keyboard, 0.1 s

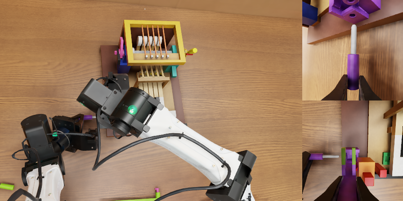R 66 716 176, -1 96 27, 99 -2 11, 18. L -29 815 172, 43 62 66, 9 70 -71, 13. Camera 860, 22 93 28, 97 -23 0

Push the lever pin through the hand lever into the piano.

R> d2 f1 w1 x18 L> x13
